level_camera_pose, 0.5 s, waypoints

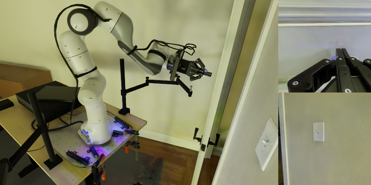R 358 309 790, 86 14 -50, -12 99 7, 1. Camera 734, 0 46 89, 100 0 0
R590577448586514450488599507001

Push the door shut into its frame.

R594577445586514450488599507000
